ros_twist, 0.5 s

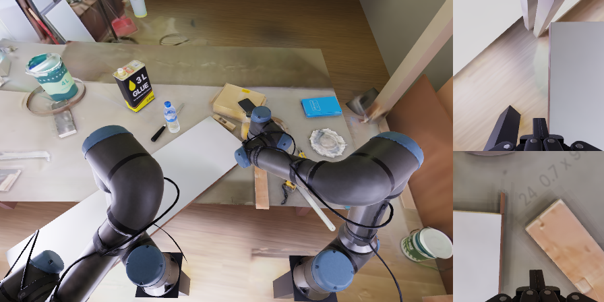R 517 -76 76, 0 0 -100, -65 -76 0, 0. L -116 605 97, 0 0 -100, 71 71 0, 0. Camera -119 47 1057, 56 0 -83, 2 -100 1

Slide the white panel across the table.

right_twist: {linear: {x: -0.001, y: 0.036, z: -0.006}, angular: {x: 0.00, y: 0.00, z: -0.09}}
right_gripper: {position: 0.000}
left_twist: {linear: {x: -0.014, y: 0.000, z: -0.032}, angular: {x: 0.00, y: 0.00, z: 0.00}}
left_gripper: {position: 0.000}
